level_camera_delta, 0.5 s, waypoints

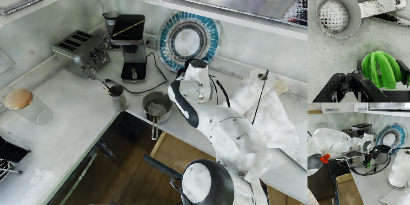R 185 742 468, 0 100 0, 9 0 -100, 56. Camera 763, 0 83 56, 100 0 0

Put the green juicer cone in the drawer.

R511455423500525500460
